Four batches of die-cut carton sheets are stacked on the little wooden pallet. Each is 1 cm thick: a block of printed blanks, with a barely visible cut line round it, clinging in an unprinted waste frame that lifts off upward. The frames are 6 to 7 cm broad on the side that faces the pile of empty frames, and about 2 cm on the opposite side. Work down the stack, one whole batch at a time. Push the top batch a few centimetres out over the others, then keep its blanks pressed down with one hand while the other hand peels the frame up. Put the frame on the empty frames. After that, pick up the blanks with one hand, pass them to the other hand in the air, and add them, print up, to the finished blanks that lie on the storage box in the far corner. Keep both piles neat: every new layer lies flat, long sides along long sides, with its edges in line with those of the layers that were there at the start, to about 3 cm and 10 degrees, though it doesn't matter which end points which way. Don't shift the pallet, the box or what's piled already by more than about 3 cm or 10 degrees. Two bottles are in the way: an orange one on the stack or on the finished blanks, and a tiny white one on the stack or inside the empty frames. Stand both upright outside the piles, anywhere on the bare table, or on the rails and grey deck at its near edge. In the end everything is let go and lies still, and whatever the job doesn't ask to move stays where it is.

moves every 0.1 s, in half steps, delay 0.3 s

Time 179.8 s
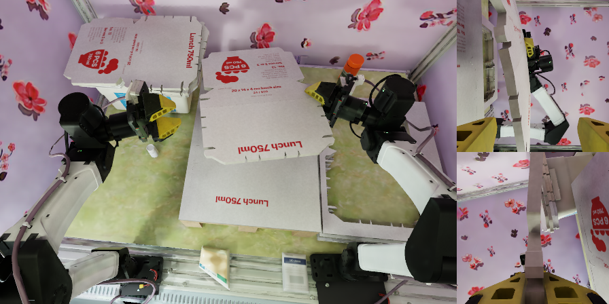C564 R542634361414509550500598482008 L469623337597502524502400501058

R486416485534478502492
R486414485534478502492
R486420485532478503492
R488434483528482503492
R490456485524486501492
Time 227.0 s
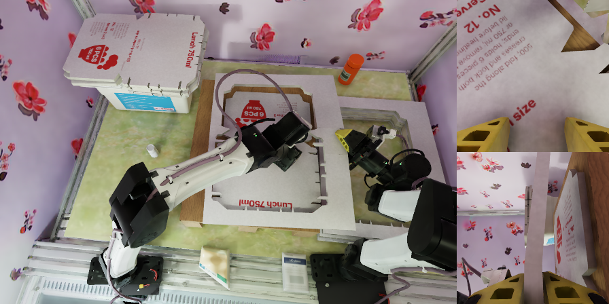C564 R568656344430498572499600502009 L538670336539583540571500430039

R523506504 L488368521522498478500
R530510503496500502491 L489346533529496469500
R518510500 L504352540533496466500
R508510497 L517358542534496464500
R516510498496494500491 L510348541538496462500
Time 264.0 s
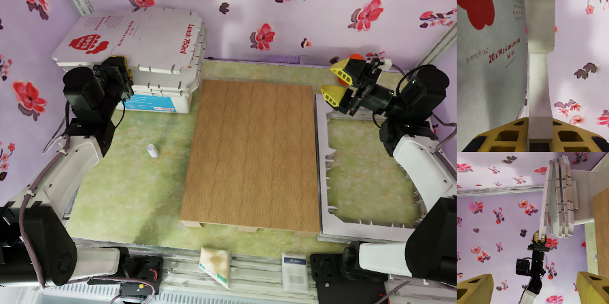C564 R552622362415502552500600496060 L427629382511516598498401517008

L517466492526514501492
L517476492522514502492
L517482492518514502492
L517484492518514502492
L519488490514514503492
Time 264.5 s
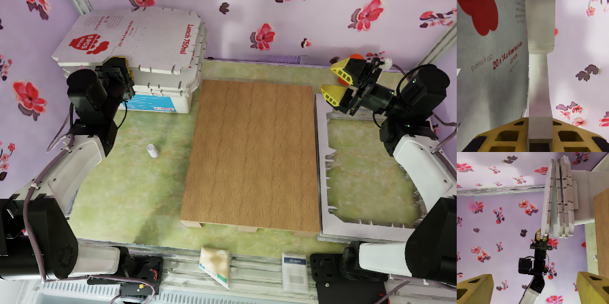C564 R552622362415502552500600497060 L427631383511515598499401515008

L519494488510514503492
L521496488506514501492
L522502484504514502492
L522506482500516502492
L522508482500516502492
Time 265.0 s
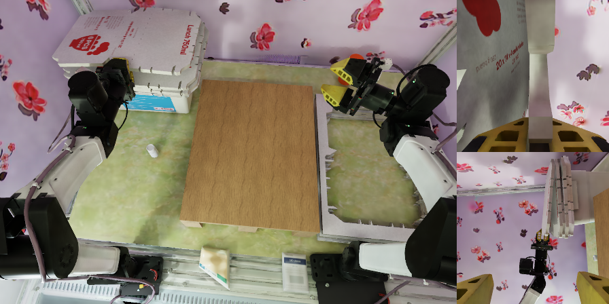C564 R552622362415502552500600497060 L427631383510514598500401515008

L522508482500516502522
L522506482500514500522
L522506482500514500517
L522506482500514500500
L522506482500514500500
L522506484500514498500
L521502486500512498500
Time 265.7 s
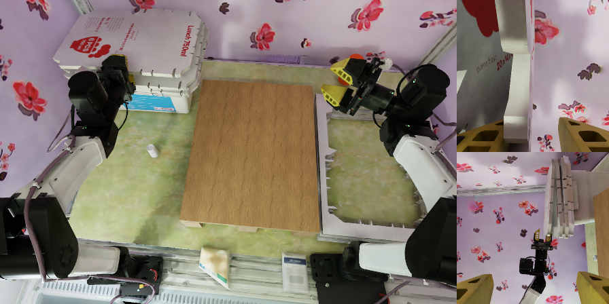C564 R552622362415502552500600497060 L427632383510515598501401515030

L515494490502510498500
L510492495502506500500
L506496497
hold
hold
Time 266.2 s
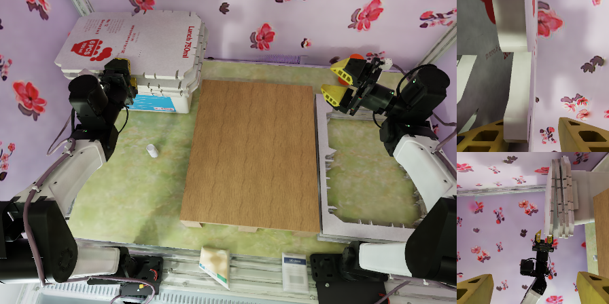C564 R552622362415502552500600497060 L429633381515515598502401515030

hold
L500502504486500501508
L501502508470500503508
L501502510456500507512
L501498512448500507507
L499512508441500508511
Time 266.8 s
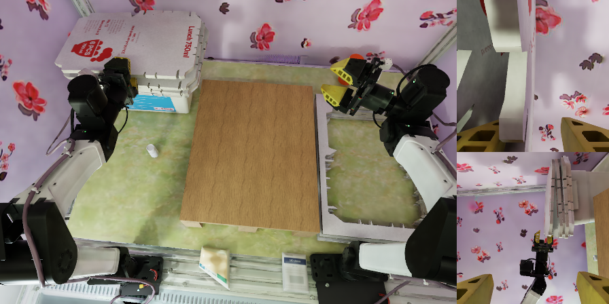C564 R552622362415502552500600497060 L429632381516516597502401516036

L496540504433498509508
L496572500424498508508
L495596492416496509500
L494602485414496509500
L493598477417496511500
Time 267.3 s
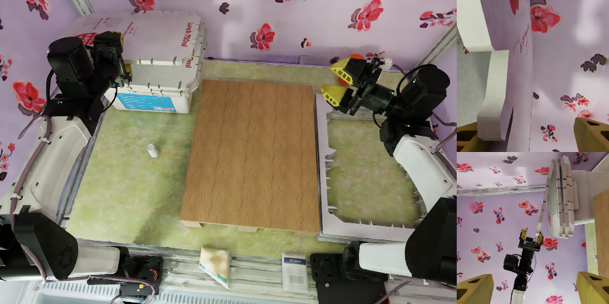C564 R552622362415502552500600497060 L430620383516533593506405532054

L489596453423496512500
L487596431427496512500
L482592405431494511500
L479580398439494511500
L481566418451494509500
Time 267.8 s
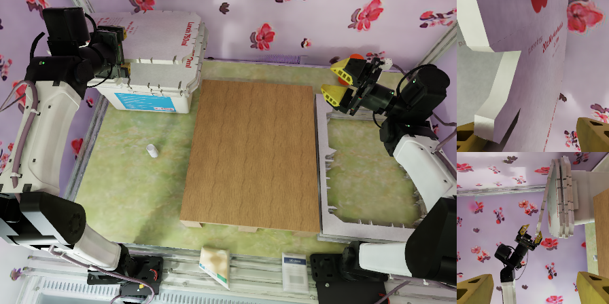C564 R552622362415502552500600497060 L430623383516560579509420559056

L481542418463494508500
L481538414465494508500
L481544412462494506500
L479560416460492506500
L478578422456492505500
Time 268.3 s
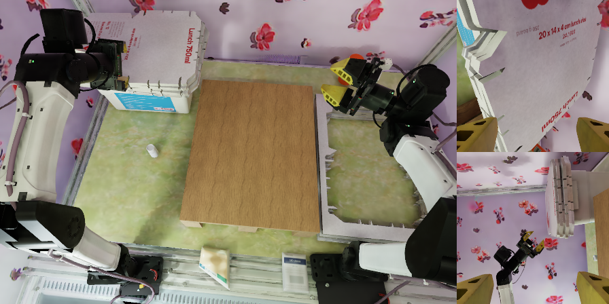C564 R552622362415502552500600497060 L430625374515570570512428569057

L477590432452492505500
L477588438454492505500
L478584440454492505500
L477580438456492503500
L477576436456492503500
